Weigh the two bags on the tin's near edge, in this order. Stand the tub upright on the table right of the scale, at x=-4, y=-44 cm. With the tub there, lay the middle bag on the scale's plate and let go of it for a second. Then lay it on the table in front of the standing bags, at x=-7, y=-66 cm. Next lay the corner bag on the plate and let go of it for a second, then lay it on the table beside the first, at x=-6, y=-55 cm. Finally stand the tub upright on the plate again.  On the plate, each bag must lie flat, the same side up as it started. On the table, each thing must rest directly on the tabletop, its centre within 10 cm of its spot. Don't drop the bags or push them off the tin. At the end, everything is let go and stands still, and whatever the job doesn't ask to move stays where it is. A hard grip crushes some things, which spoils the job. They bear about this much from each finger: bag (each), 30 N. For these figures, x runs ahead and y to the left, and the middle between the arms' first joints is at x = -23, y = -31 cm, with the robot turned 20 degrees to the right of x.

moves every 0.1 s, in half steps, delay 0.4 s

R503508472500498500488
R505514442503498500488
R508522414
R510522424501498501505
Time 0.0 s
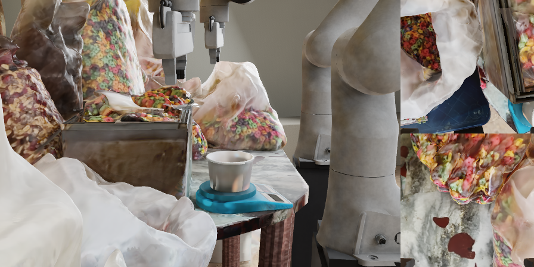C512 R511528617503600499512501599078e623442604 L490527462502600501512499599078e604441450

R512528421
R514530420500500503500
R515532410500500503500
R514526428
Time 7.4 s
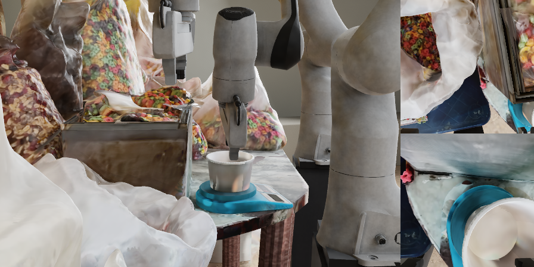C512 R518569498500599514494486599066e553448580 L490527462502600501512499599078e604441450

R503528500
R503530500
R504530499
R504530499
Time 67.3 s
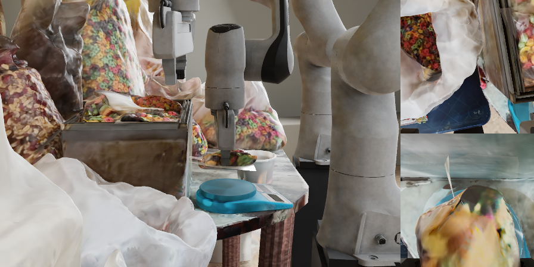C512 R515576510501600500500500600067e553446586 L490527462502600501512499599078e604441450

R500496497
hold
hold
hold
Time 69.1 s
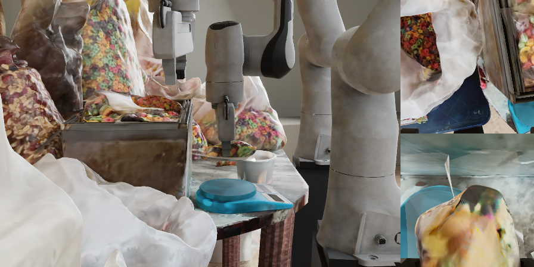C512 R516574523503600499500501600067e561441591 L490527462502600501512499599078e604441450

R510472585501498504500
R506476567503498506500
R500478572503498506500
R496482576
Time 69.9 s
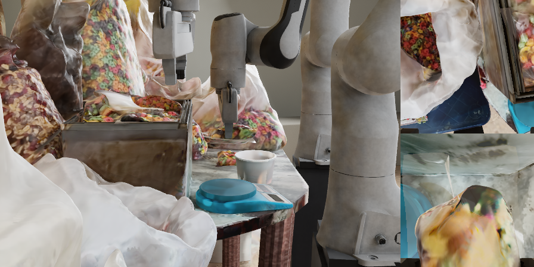C512 R518569547501600499499501600067e584436593 L490527462502600501512499599078e604441450

R478510569
R478510555
R471518556501496499500
R465526556
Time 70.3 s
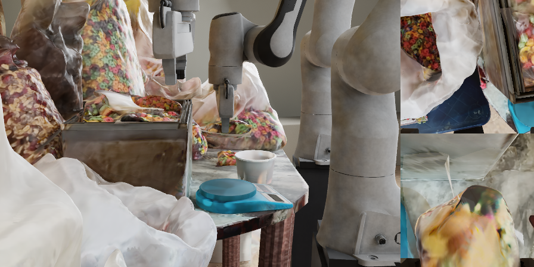C512 R516568558500600499499501600067e589435595 L490527462502600501512499599078e604441450

R458536563
R467536546
R476560529499494496500
R484584510497494494500
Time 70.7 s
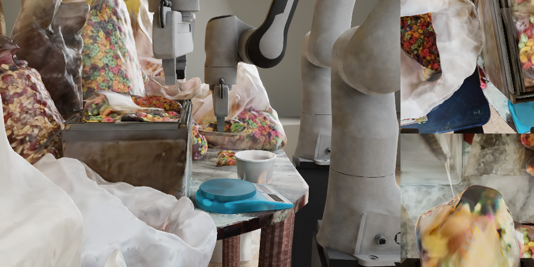C512 R513569569499600499500501600067e588435596 L490527462502600501512499599078e604441450

R490598501497496494500
R496606490496500493500
R499604482493502493500
R496592476493502493500
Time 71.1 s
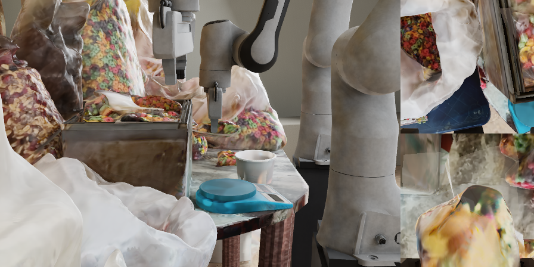C512 R510572578498600501499499600067e583435597 L490527462502600501512499599078e604441450

R492578472496502493500
R489564472
R488554476
R486544480
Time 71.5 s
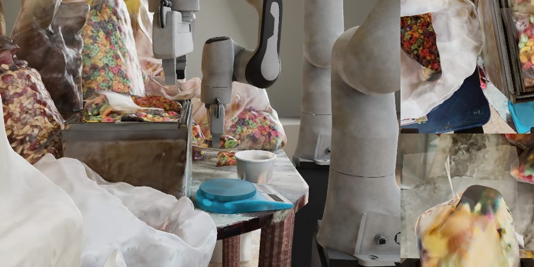C512 R511585581498600501496499600067e565438603 L490527462502600501512499599078e604441450

R487540484
R489540489
R489540491
R489542491
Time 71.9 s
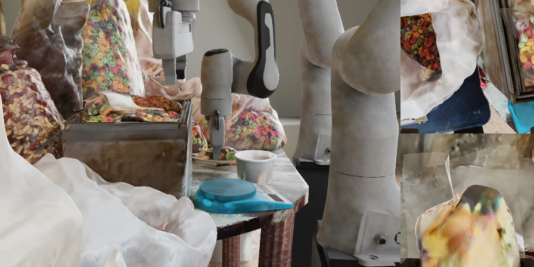C512 R511591579500600499497501600067e554443603 L490527462502600501512499599078e604441450

R489540491
R489534491
R489528491
R489524491
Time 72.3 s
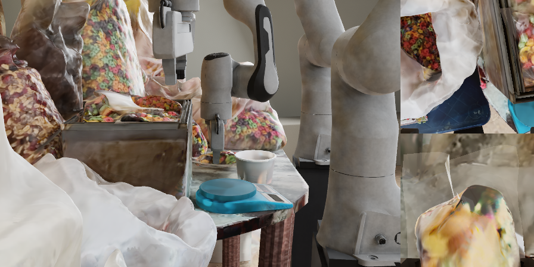C512 R511594578500600499497501600067e550445601 L490527462502600501512499599078e604441450

R489522491
R490522493
R492522494
R494518494
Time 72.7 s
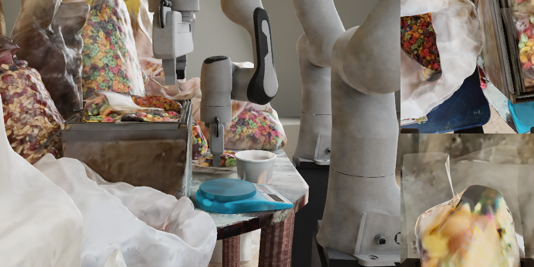C512 R511596578500600499497501600067e548446600 L490527462502600501512499599078e604441450

R497512497
R499504499
hold
R501496501
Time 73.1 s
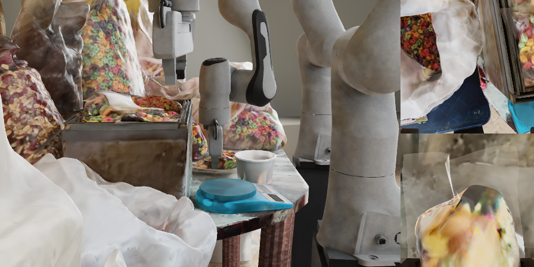C512 R510598577500600499497501600067e546447599 L490527462502600501512499599078e604441450

R501496501
R501496501
R501496501
R501496501
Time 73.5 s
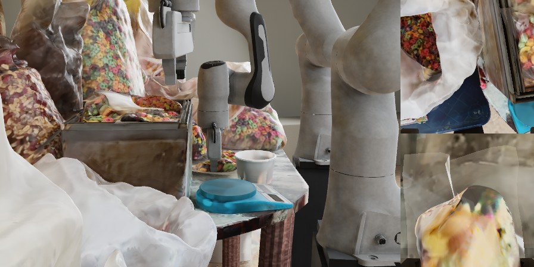C512 R509599577501600500497500600067e544449599 L490527462502600501512499599078e604441450

R501496501
R501496501
R501496501
R501496501500500500511
R501496501500500500511
R501496501500500500508
R501496501
R501496501
R501496501
R501496501
R501496501
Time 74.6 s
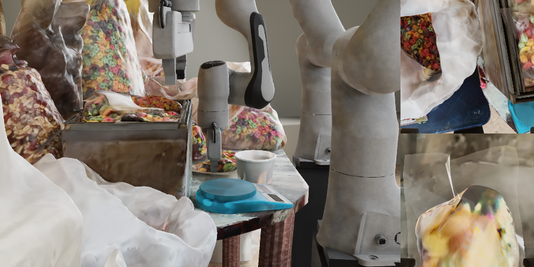C512 R509599577501600500497500600078e544449599 L490527462502600501512499599078e604441450

R504496501
R504498501
R504498501
R504500501
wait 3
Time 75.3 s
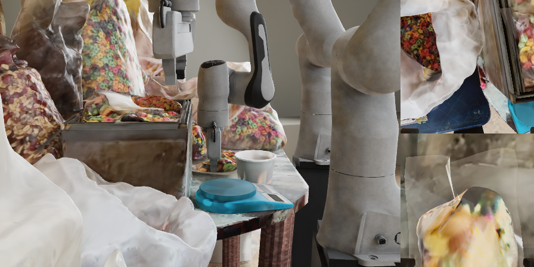C512 R509599577501600499497501600078e544448599 L490527462502600501512499599078e604441450

hold
hold
R499478501
R499454501
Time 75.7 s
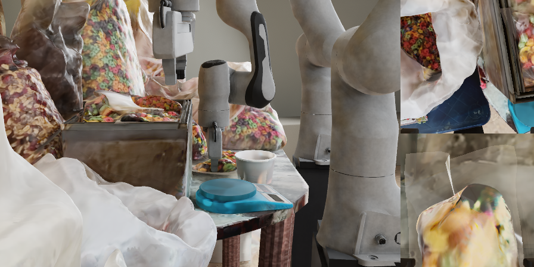C512 R510599577501600499497501600078e545448600 L490527462502600501512499599078e604441450

R499434501
R499420504
R501436507
R506460509
R520470483501500501466
R535472455503502500466
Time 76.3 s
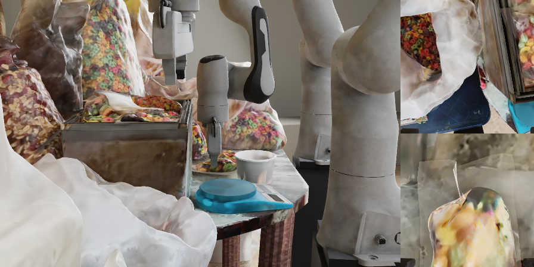C512 R509594576502600499497501600078e549445602 L490527462502600501512499599078e604441450

R539470440503502500480
R545464431
R548460426506504503507
R546464430506504503500
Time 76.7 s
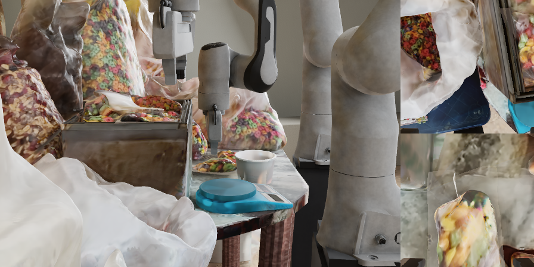C512 R510587577500600501497499600063e559440604 L490527462502600501512499599078e604441450

R549466427507504504500
R551468423506508503500
R549474427506508503500
R551474423504508501500
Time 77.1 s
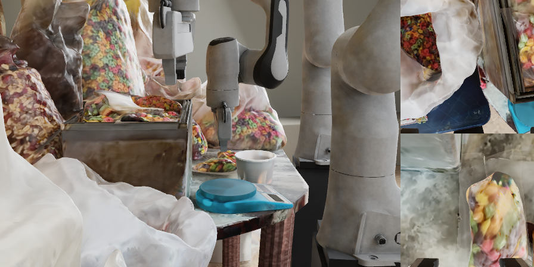C512 R516584568502600502497498600043e566438599 L490527462502600501512499599078e604441450

R548474423504508501500
R544476421503508503500
R529478435501506501500
R525480440499506501500
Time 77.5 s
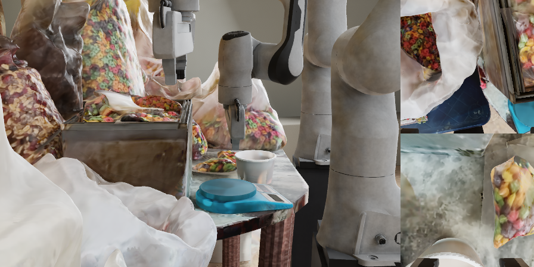C512 R524579557501600507498493600043e577436595 L490527462502600501512499599078e604441450

R519482445497506500500
R519484445497506500500
R519486448499506499500
R519486451499506499500
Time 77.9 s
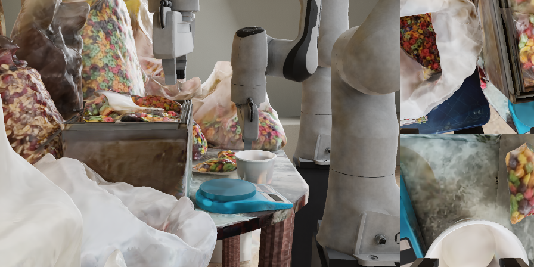C512 R531577550500599511499489599043e582436593 L490527462502600501512499599078e604441450

R516486454497506500500
R515486455497506500500
R513486456497506500500
R515486458497506500500
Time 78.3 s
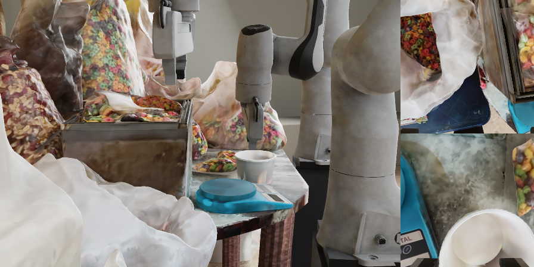C512 R534576546500599512500488599043e584436592 L490527462502600501512499599078e604441450

R512488461496506499500
R510488465496504499500
R506490469496504499500
R506490472496504499500
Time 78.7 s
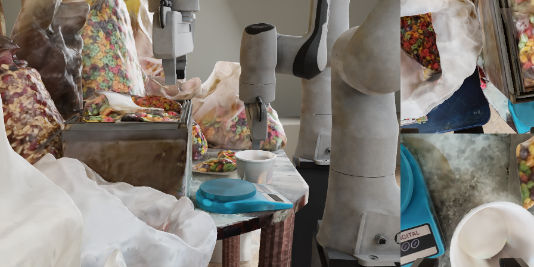C512 R535575543500599513501487599043e585436592 L490527462502600501512499599078e604441450

R505492473494504500500
R505492473494504500500
R505492476
R503494483
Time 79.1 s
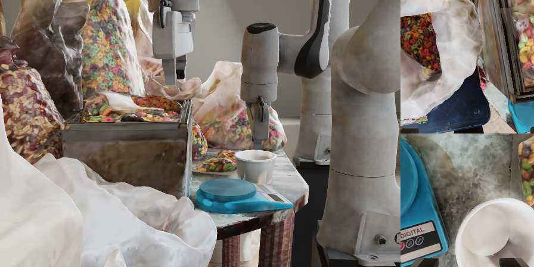C512 R536575542500599514501486599043e585436592 L490527462502600501512499599078e604441450

R500498492
hold
hold
hold
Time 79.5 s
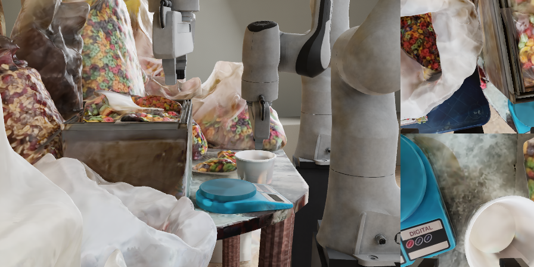C512 R537574539501599512502488599043e585436592 L490527462502600501512499599078e604441450

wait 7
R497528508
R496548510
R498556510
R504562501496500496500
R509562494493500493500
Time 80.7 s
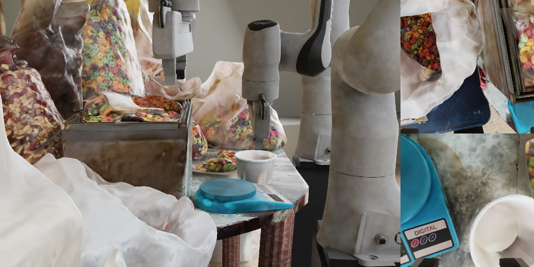C512 R537573538500599511503489599043e585436592 L490527462502600501512499599078e604441450

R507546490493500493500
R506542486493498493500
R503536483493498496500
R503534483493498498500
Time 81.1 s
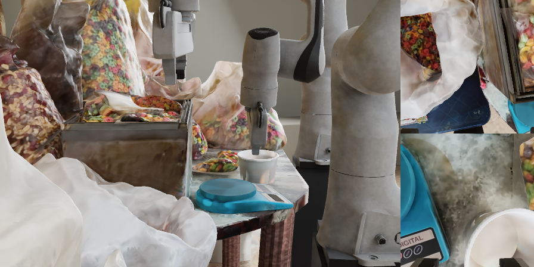C512 R535578541498599515503485599043e578437591 L490527462502600501512499599078e604441450

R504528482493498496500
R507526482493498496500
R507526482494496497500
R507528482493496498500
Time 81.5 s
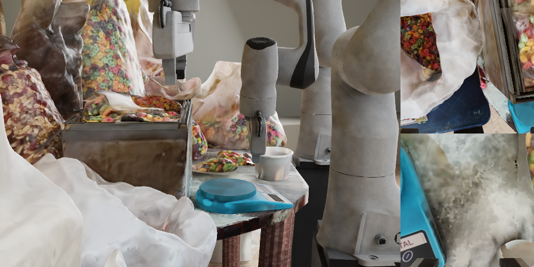C512 R535584543499599515504485599043e568439592 L490527462502600501512499599078e604441450

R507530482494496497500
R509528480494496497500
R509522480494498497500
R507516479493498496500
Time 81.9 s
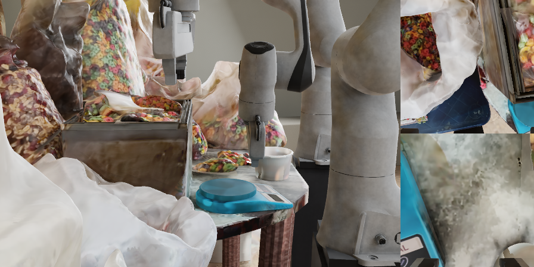C512 R535586543500599514504486599043e564440592 L490527462502600501512499599078e604441450

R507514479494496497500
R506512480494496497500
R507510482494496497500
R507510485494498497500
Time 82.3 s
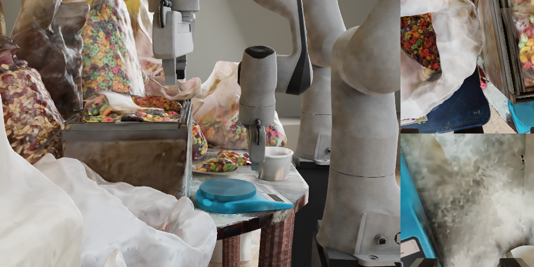C512 R535588543500599514504486599043e561441591 L490527462502600501512499599078e604441450

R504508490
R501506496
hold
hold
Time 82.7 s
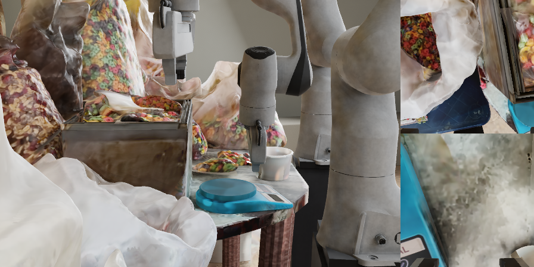C512 R536589542500599513503487599043e559442591 L490527462502600501512499599078e604441450

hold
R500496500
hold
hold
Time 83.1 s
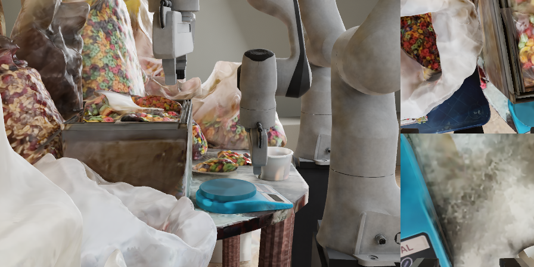C512 R536590541502599512503488599043e557443590 L490527462502600501512499599078e604441450

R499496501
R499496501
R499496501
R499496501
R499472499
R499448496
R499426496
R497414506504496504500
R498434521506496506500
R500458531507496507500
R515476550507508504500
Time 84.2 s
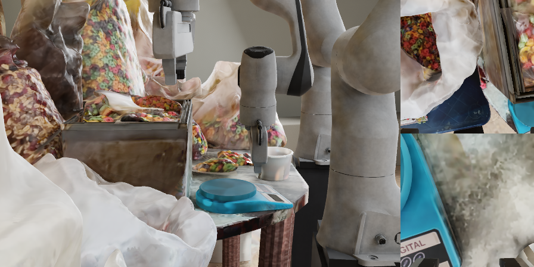C512 R536589539503599510504490599043e558442590 L490527462502600501512499599078e604441450

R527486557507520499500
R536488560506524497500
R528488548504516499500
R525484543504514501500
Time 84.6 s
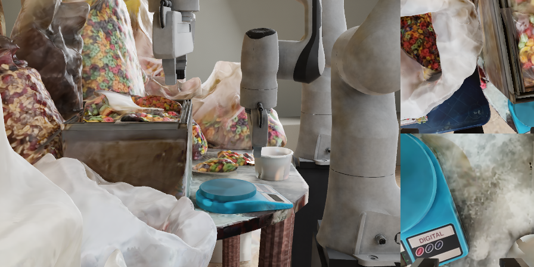C512 R536578536500600509504491599043e575437591 L490527462502600501512499599078e604441450

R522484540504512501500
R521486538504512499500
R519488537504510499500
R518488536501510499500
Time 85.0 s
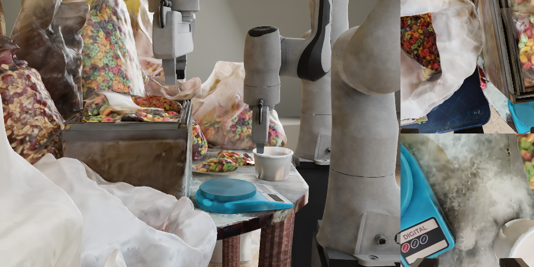C512 R539577541502599510516490598043e584436591 L490527462502600501512499599078e604441450

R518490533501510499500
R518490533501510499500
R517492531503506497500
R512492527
